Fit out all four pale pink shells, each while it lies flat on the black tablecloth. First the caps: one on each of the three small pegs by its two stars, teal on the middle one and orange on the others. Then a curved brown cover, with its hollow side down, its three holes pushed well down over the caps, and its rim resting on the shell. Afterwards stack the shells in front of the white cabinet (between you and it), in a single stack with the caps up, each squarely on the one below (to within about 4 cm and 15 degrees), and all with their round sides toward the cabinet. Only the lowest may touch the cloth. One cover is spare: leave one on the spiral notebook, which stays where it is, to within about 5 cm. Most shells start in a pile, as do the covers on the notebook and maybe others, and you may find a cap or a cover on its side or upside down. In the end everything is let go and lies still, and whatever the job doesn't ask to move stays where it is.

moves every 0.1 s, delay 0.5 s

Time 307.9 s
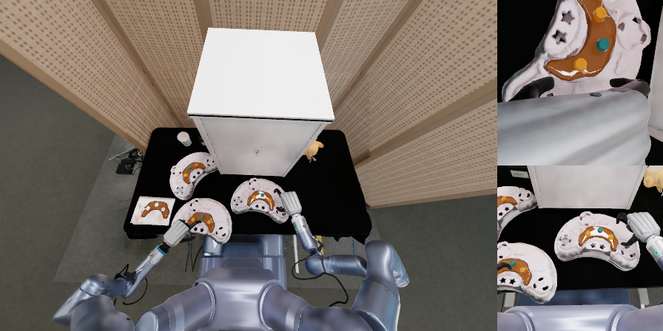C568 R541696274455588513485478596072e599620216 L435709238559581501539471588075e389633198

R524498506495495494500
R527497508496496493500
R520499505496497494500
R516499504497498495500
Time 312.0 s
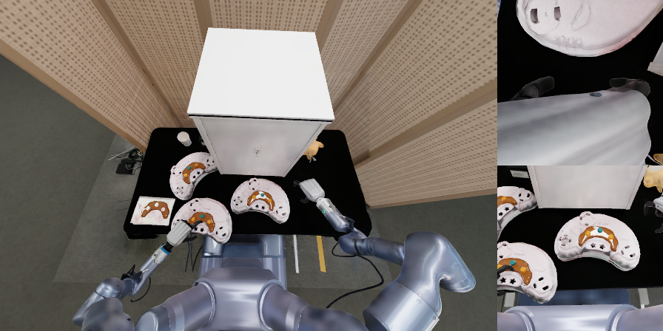C568 R570693283476597492469500595072e603591224 L436715238559581502537470588075e395640194

L498504498499501501460
L498504498499500502460
L498504498
L498504498
L498504498
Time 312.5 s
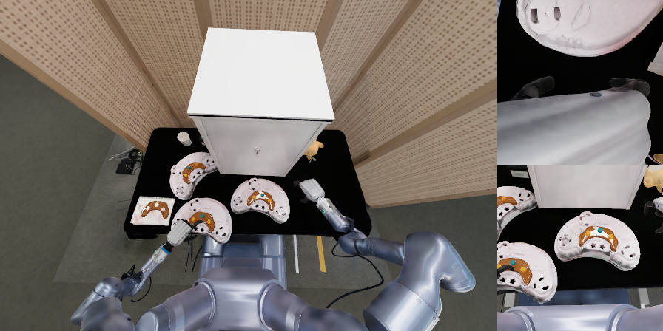C568 R570693283476597492469500595073e603591224 L436715239559581502537471588069e394640195

L498504498
L498504498
L498504498
L498504498
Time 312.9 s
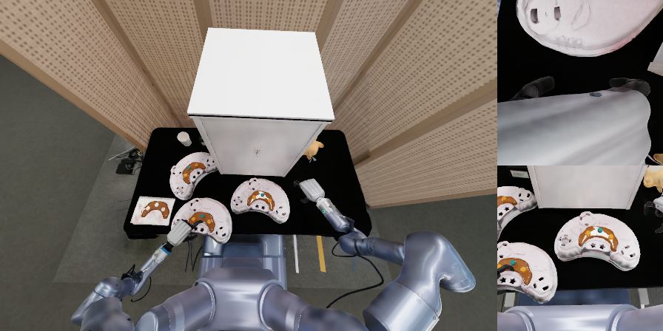C568 R570693283476597492469500595073e603591224 L436715239559581502537471588069e394640195

L498504498
L498504498
L498504498
L498504498
L498504498
L498504498
L498502498
L498501498
L498500498
L499499499
L499498499
L499497499
L500495499
L500494500
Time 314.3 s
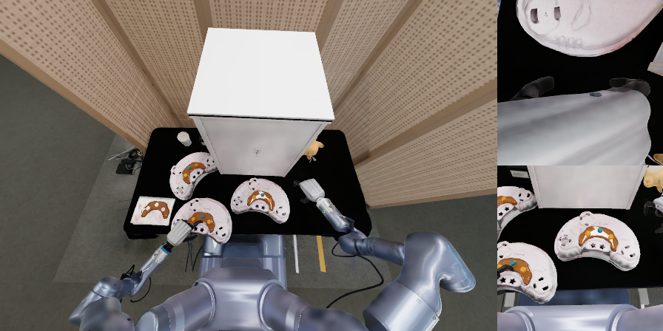C568 R570693283476597492469500595073e603591224 L436715238558581502537471588068e393639195

L500492501
L500491501
L501493501
L501496501
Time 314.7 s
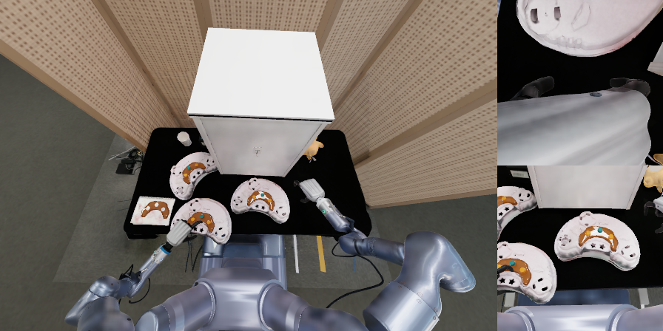C568 R570693283476597492469500595073e603591224 L435715238557582501537473589068e392637196

L501497501
L500497501
L500497501
L501497500
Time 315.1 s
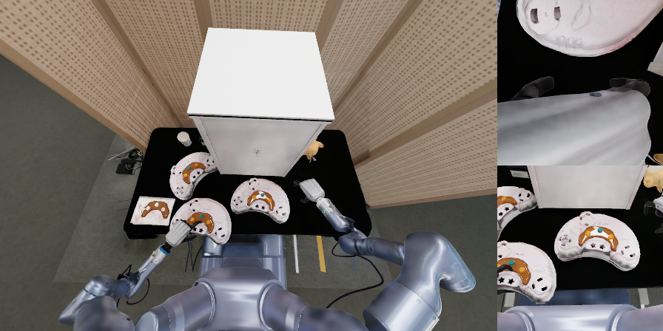C568 R570693283476597492469500595073e603591224 L435713238557582501538473589068e390635197

L501497500
L500498500
hold
hold
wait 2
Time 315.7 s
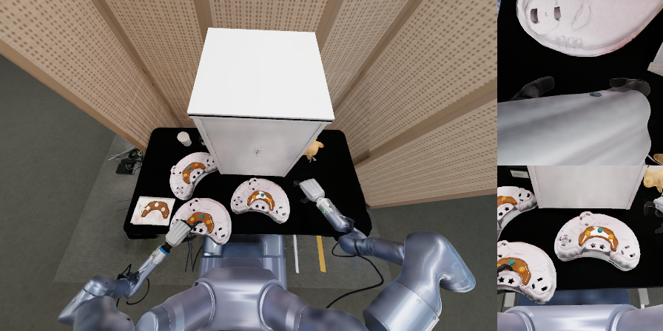C568 R570693283476597492469500595073e603591224 L436712238557582501538473589068e390635198

L501495500501501499490
L501491500
L502484501
L503479500501501498490
L515476504502503496490
L527474508504505495490
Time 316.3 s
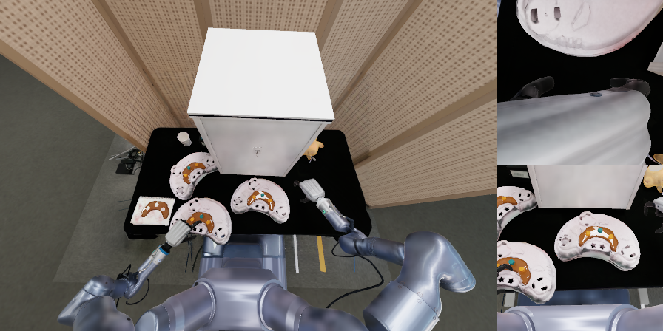C568 R570693283476597492469500595073e603591224 L436712238558582501538472588068e389634198

L533479510503504495490
L533486511502502497490
L533489511500502498490
L521493508500501499462
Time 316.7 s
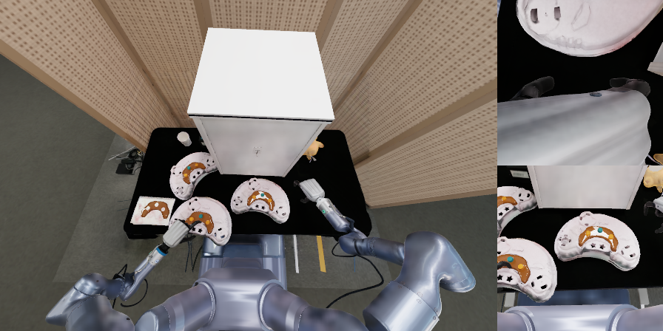C568 R570693283476597492469500595073e603591224 L437705238559580502539470587068e387630201

L521496508500501500481
L528496510
L500500500
L500500500500500500500
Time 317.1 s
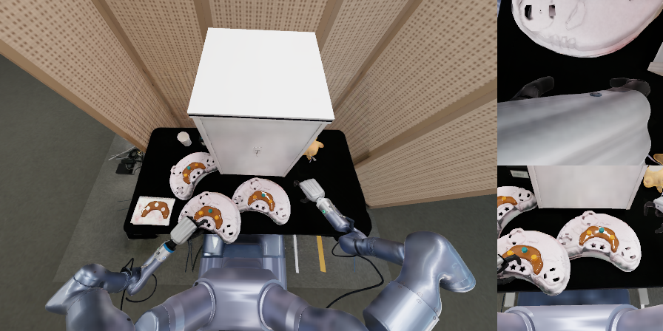C568 R570693283476597492469500595073e603591224 L450697242564577502541464584031e387628207

L503501502
L508499501
L501502500
hold
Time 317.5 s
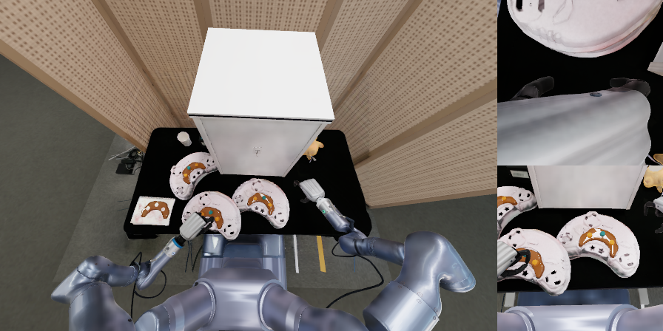C568 R570693283476597492469500595073e603591224 L459694245565576501542463583000e388627212

L501502499
L501502499
hold
hold
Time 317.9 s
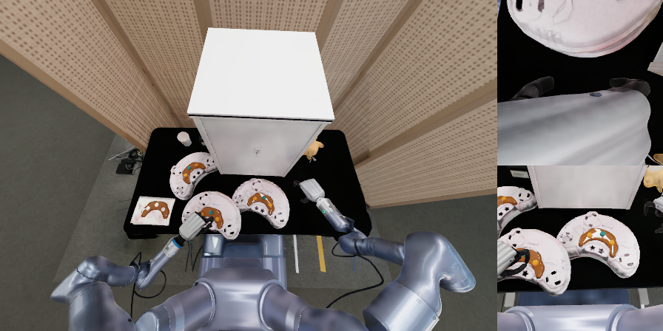C568 R570693283476597492469500595073e603591224 L459693246564577502542462583000e388627212

hold
hold
L489508496504499502540
L481514492507498504540
L483513491506498503540
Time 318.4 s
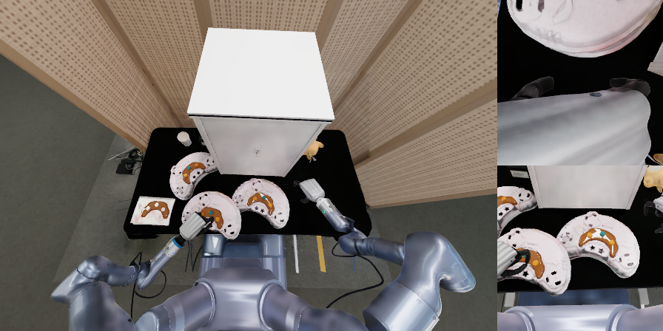C568 R570693283476597492469500595073e603591224 L459694246564577502542463583000e388628211

L487510493507499503540
L489510495507499505534
L491509496507499505517
L493507496506499503506
L495506497504499502500
L497506498504499502500
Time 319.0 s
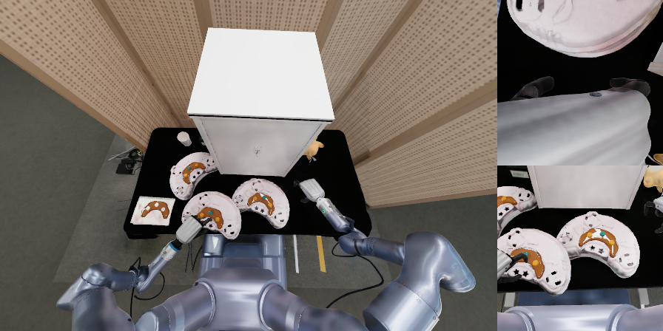C568 R570693283476597492469500595073e603591224 L453699244560579510542458580051e389632205

L498506500504499503500
L499506500504499503500
L499506500505499502500
L499504500504499501500
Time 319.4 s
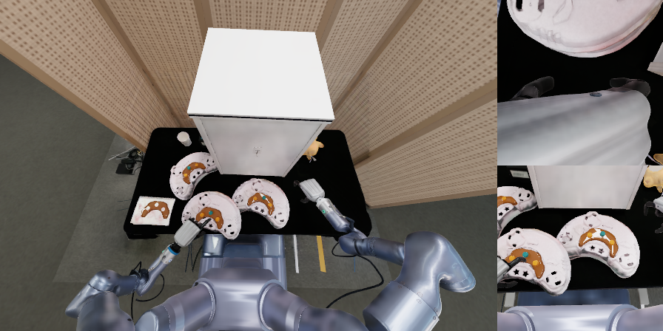C568 R570693283476597492469500595073e603591224 L449703242555581519543453577073e392637200

hold
hold
hold
hold
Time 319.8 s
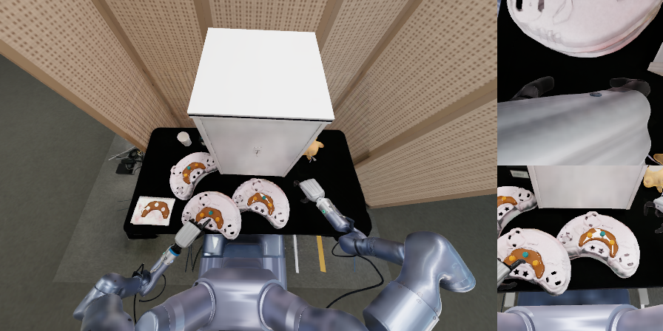C568 R570693283476597492469500595073e603591224 L448705242551582524544451575073e395640197

hold
hold
L500503501
L500506502
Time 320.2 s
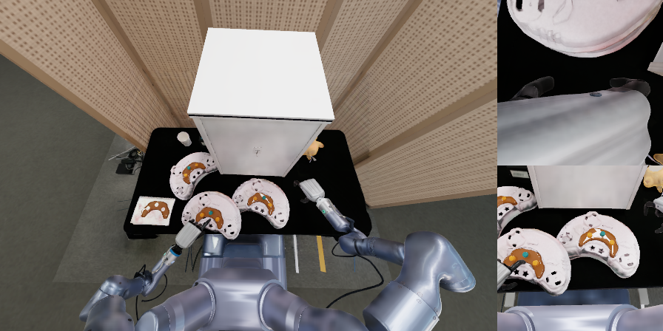C568 R570693283476597492469500595073e603591224 L448706242551582527544449574073e397642196

L501507503
L501506503
L500503502
L500503501
L500505501
L501505502
L501504503
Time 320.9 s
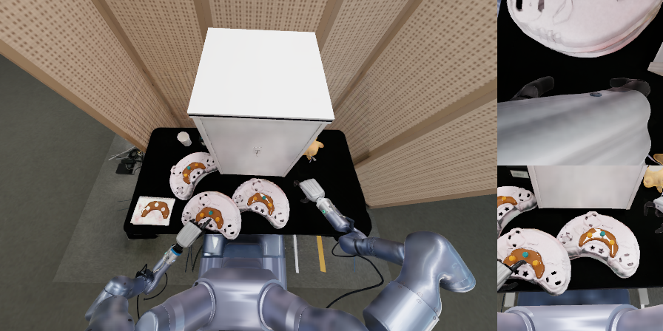C568 R570693283476597492469500595073e603591224 L448708243551582526544449574073e399644195

L500503502
L500503500
L500503500
L500503500
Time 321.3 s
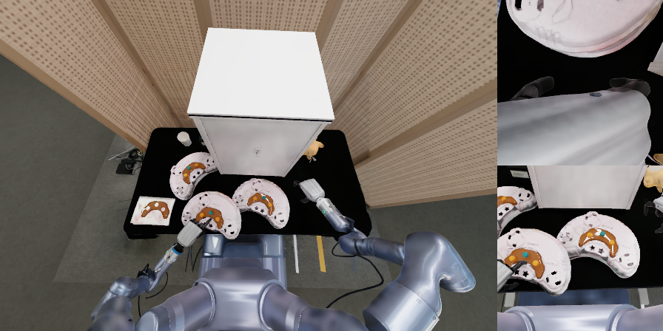C568 R570693283476597492469500595073e603591224 L448710243551582526544449574073e401645194

L500503500
L500503500
L500503500
L500502500
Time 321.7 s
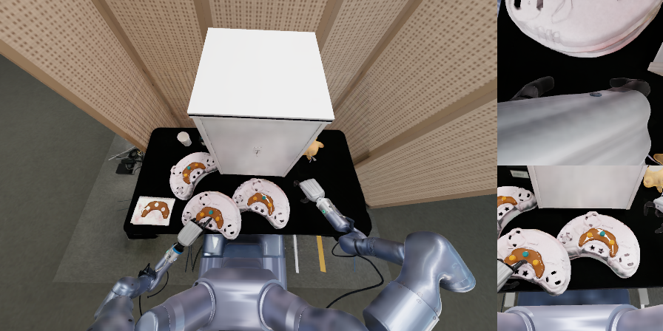C568 R570693283476597492469500595073e603591224 L448710244551581527544448574074e403646193

L500502500
L500503500
L500503500
L500502500
L500502500
L500502500
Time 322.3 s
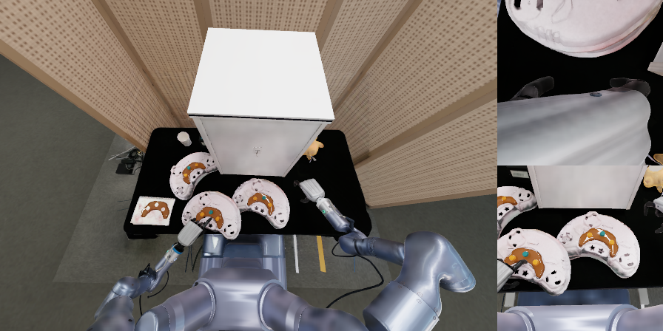C568 R570693283476597492469500595073e603591224 L448710244551581527543448574074e403646193

L500502500
L500503500499500501460
L500503500499500501460
L498503500500500501460
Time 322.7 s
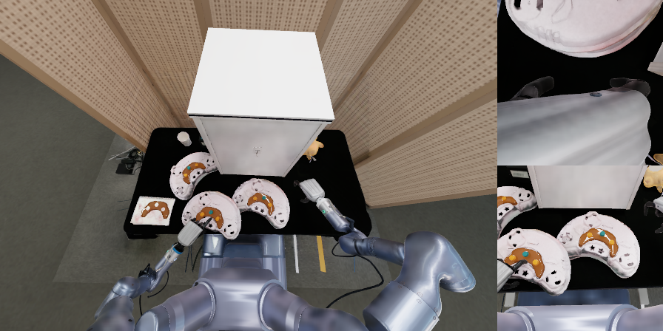C568 R570693283476597492469500595073e603591224 L448710244551581527543448574074e403646193

L498503500500500501460
L498503500500500501460
L498503500
L498503500
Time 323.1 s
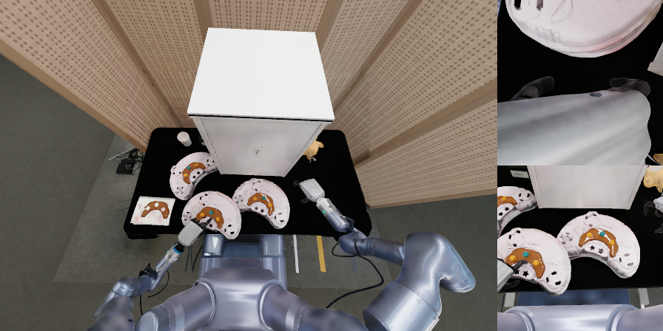C568 R570693283476597492469500595073e603591224 L449710244552581527543448574066e403646193

L498503500
L498503500
L498503500
L498503500
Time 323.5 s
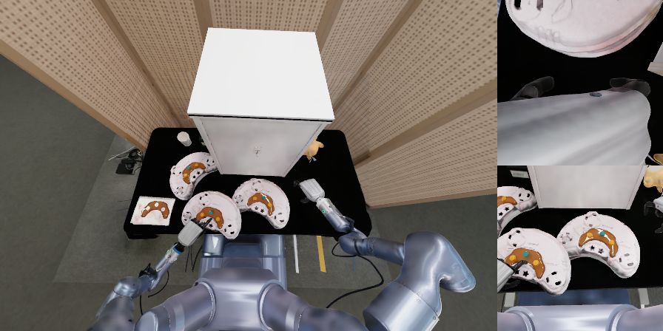C568 R570693283476597492469500595073e603591224 L449710244552581527543448573066e403647193

L498503500
L498503500
L498503500
L498503500
L498503500
L498503500
L499502500
L499501500
L500500500
L500499499
L500498499
L500497499
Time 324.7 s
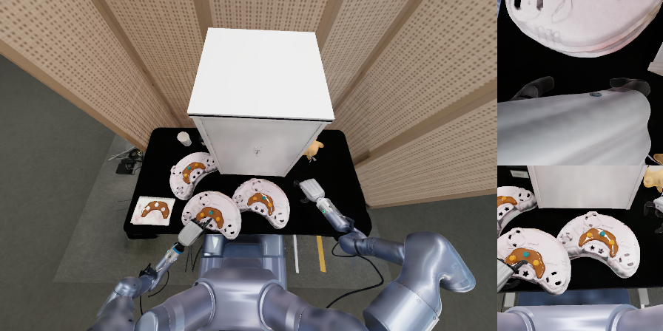C568 R570693283476597492469500595073e603591224 L449710244552581527543448573066e404647193

L500495500
L500493500
L500492500
L501491500
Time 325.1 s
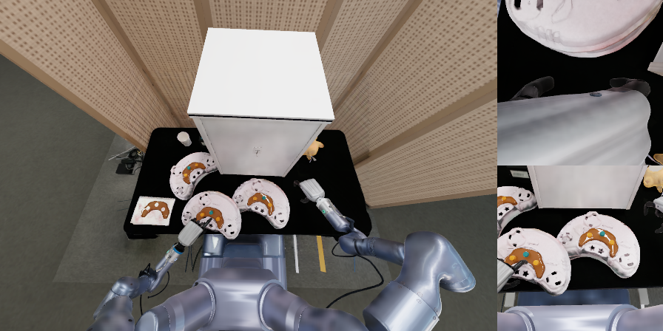C568 R570693283476597492469500595073e603591224 L449710244551582527543448574066e402646194

L501491500
L500491500500500500460
L500493501500500500460
L500496501501500499484
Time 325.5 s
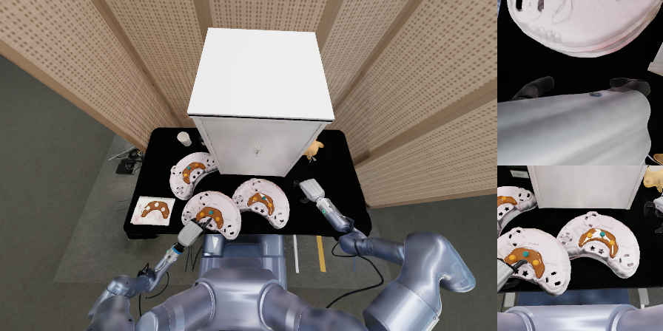C568 R570693283476597492469500595073e603591224 L449709244550582527544449574065e399644195

L500500500500500500500
L500500500
hold
L499498501
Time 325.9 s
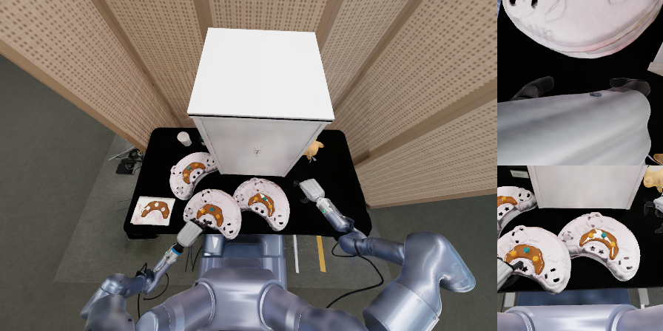C568 R570693283476597492469500595073e603591224 L449707244550583526544450574010e397642197

L500498501
L500498501
R486500498500499501460 L500492500501500500540
R473501495500497501460 L500487500501500500540
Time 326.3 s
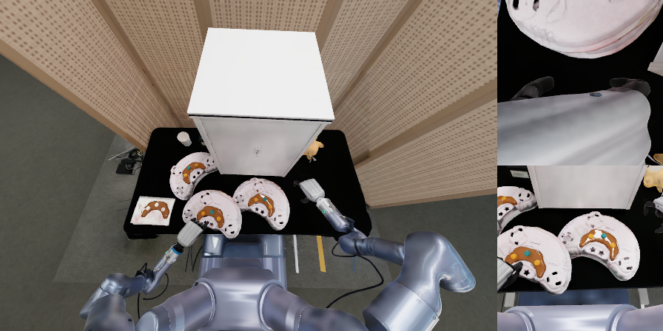C568 R570693283476597492469500595073e603591224 L449707244550583526544450575000e396641197

R463501493499497503470 L499490500499501499540
R463501493499497503487 L498494500498501499540
R463501493499497503500 L498496500499500499534
R477500496 L499498500500500500517
R477500496500498502500 L496497499498501499506
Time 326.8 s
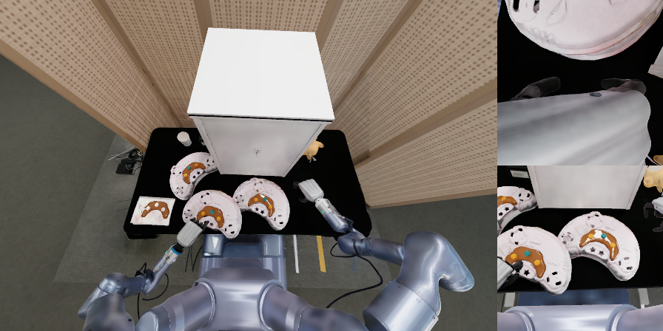C568 R567693282476597492468500595044e603591224 L449705244550583527544450574022e395640198

R471500495500497502500 L493495498495501498500
R461500491499496503500 L491494498495501498500
R477500495 L494497499
R476500495499498502500 L493497499497500500500
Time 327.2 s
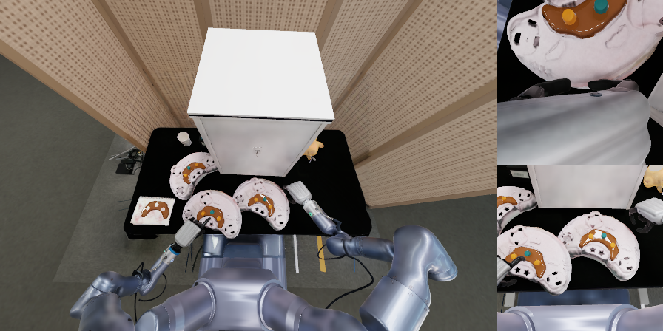C568 R553694279474596489463500593021e600594227 L449703244551582525544450575072e393637199

R471501494499497502500 L491495497495500499500
R462500491499496503500 L488495498494500499500
R477500495 L493498499497500500500
R477500495499498502500 L492498498497501500500
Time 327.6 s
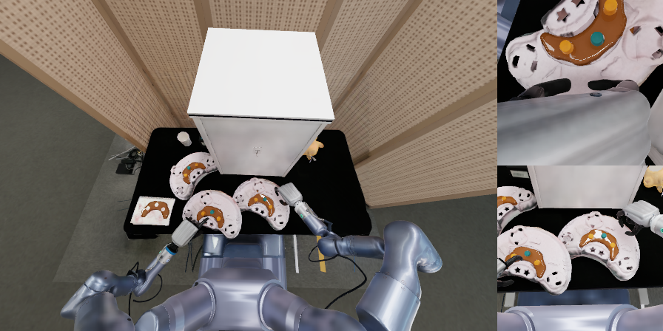C568 R542694276472595488459500591021e598598230 L446701243554582520543453577073e390634201

R471501493499497502500 L490497496495501500500
R462500490499495503500 L487496498494500501500
R477500494499497502500 L493498499496500500500
R478501494499497502500 L493498499498500500500
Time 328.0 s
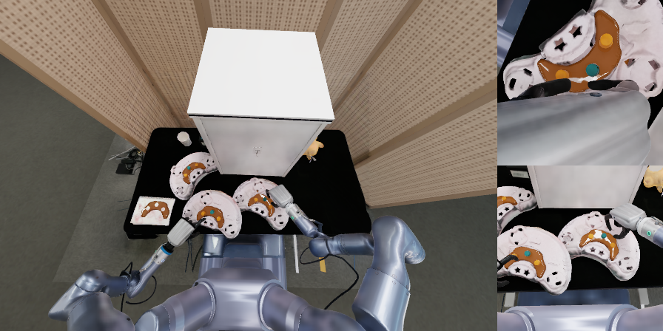C568 R531695274471594485456500590021e594601233 L443699243555583515543458580073e387630202

R471502492499496502500 L492498498497500500500
R463501490499495503500 L490497498496500500500
R478501495500497502500 L494498499
R479503494500496501500 L495499499
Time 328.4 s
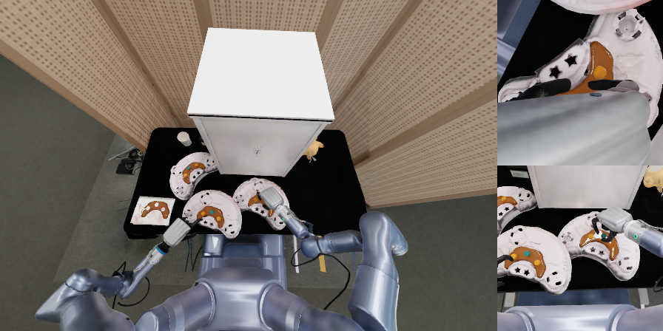C568 R519695271469593483451500587021e589605237 L439698242555583509543463582073e384626204

R473505492499495501500 L494499498498500501500
R468505489498494502500 L493498499497500501500
R478504493499496502500 L495498499
R484505495499496501500 L495499499
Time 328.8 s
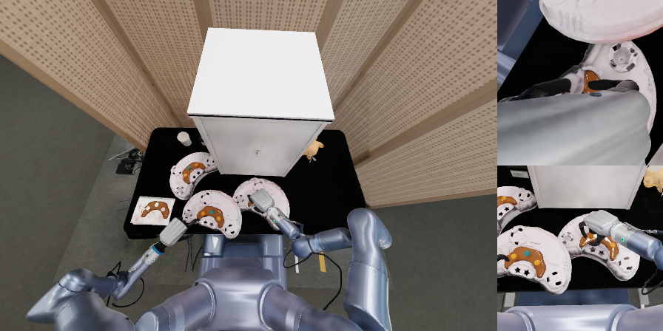C568 R508696267467592479447500585021e584609239 L436697241555583505543467584073e383623204

R486507496499496501500 L494499499498500500500
R490505497 L495498499
R496507498 L497499500
R499509500
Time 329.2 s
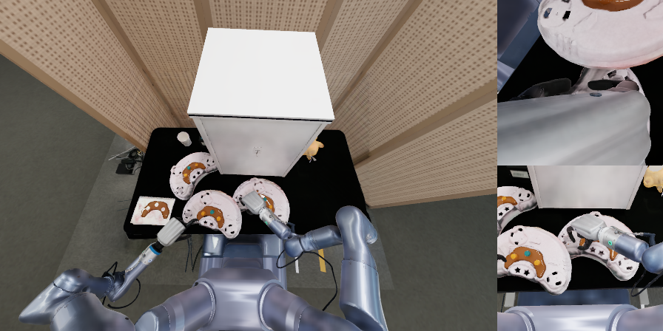C568 R498698264467591476441500581021e578612241 L434697241554584503543469585073e382621205

R500510499 L499500500
R500509499 L499500500
R500508499 L498499499
R501508499
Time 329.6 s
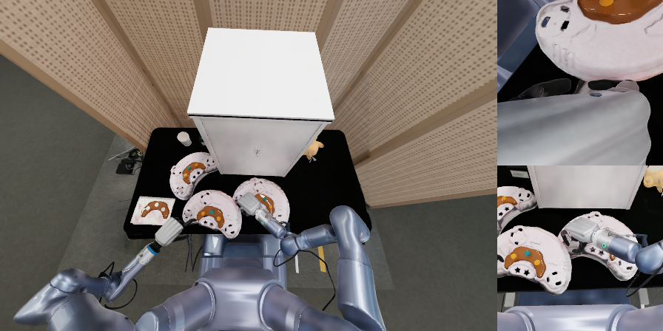C568 R494701263467591474438500579021e576614242 L432696240554584501543471586073e381620205

R501508499 L499499500499500500500
R500506499
R500503500
hold
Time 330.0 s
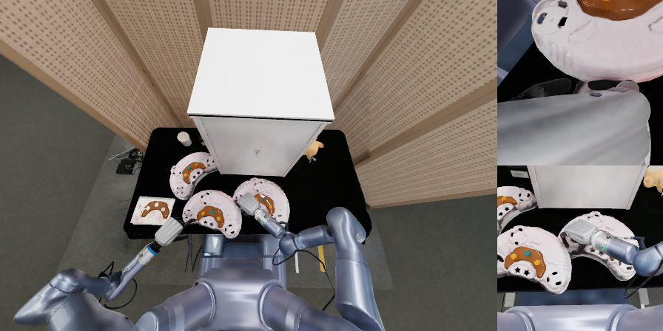C568 R493704263467591474438500579021e575617241 L432696240554584501543471585073e381619205

hold
hold
hold
R498503498
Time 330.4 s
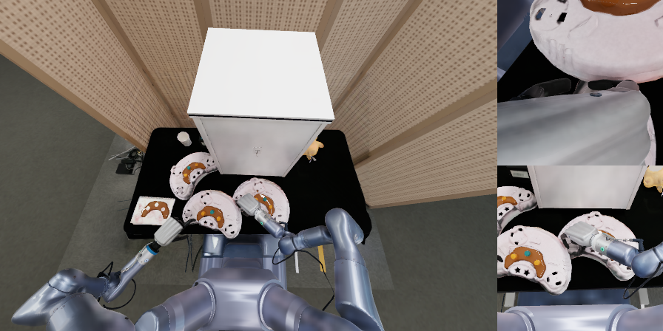C568 R494707263467591474438500579021e574619240 L431696240554584500543472586073e381619206

R495505496
R494505494
R494504495
R494505495
R493506492
R492507490
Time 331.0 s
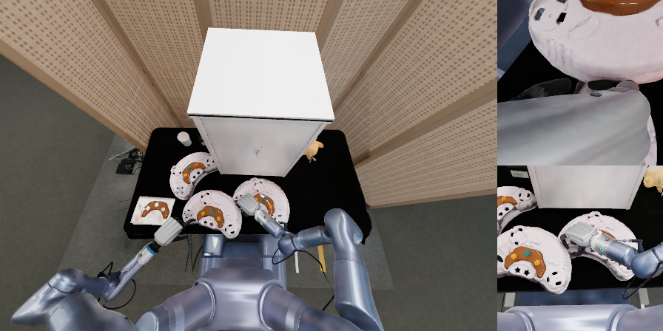C568 R493707262467591474438500578021e574620240 L431696240554584500543472586074e381619206

R492508489
R500500500500500500500
R500500500
R499503499
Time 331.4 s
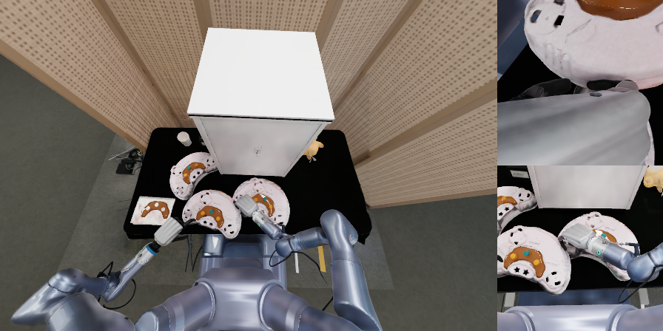C568 R491708262466591476439498579019e572622240 L431696240554584500543472586074e381619206

hold
hold
hold
R498499499
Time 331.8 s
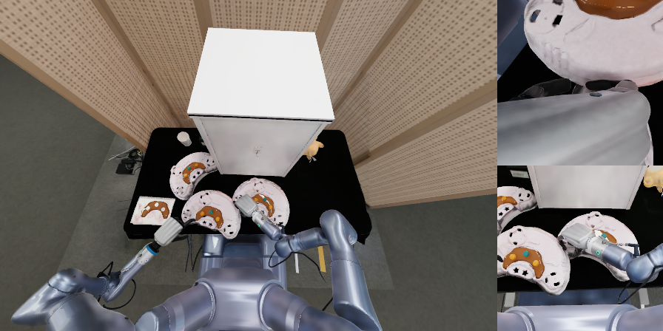C568 R490708262466591476439498579018e572622239 L431696240554584500543472586074e381619206

R497498498498499499500
R495498497
R495498498
R495499497
R493499495
R495499496
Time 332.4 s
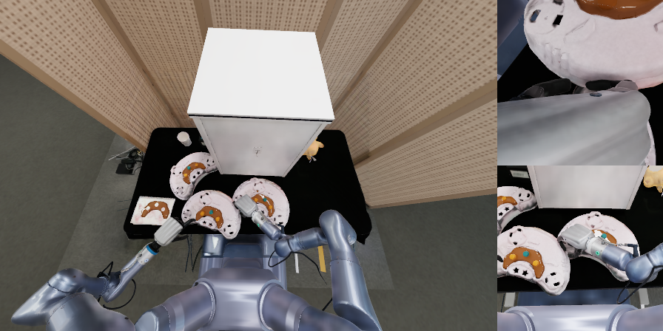C568 R490708262466591475439499579018e571622240 L431696240554584500543472586074e381619206

R494499495
R494500495
R492500493
R493501493
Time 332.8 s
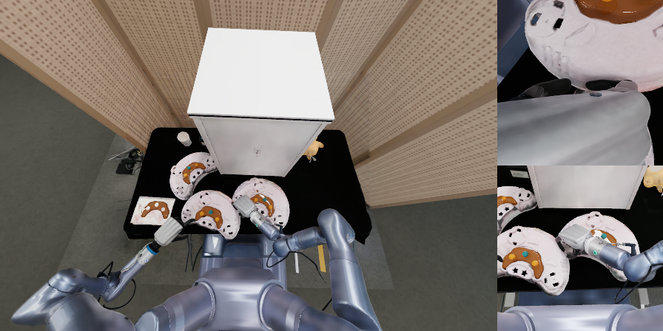C568 R488708261467591475439500579018e570622240 L431696240554584500543472586074e381619206

R495500496
R498499500
hold
hold
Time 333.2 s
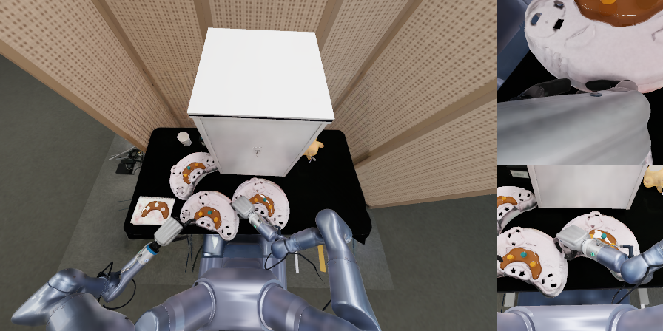C568 R486708260467591475439500579018e569623240 L431696240554584500543472586074e381619206

hold
R500495506
R500490511
R494489522
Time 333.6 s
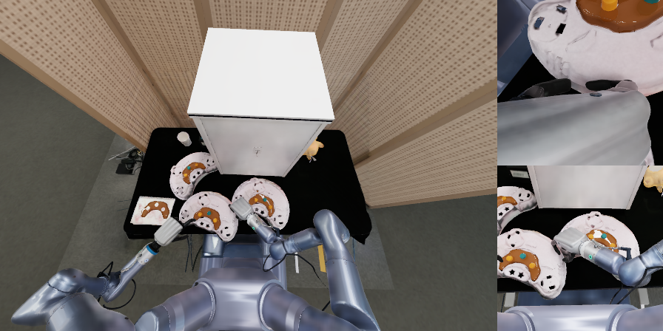C568 R485708258467591474438500579018e567623240 L431696240554584500543472586074e381619206

R487490529501500499500
R490493522
R489497521
R486501527
R487499524
R486504521
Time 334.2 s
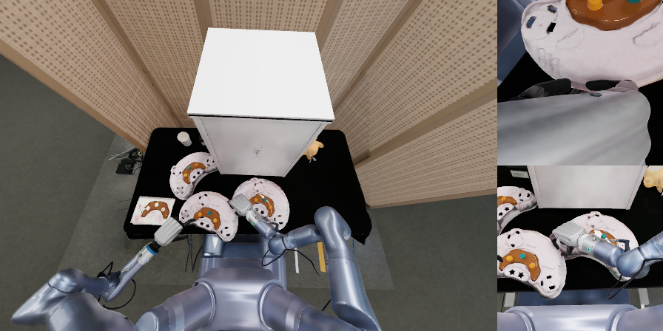C568 R483705264467591474438500579018e566620243 L431696240554584500543472586074e381619206

R483509525
R487506521
R488513517
R487522519
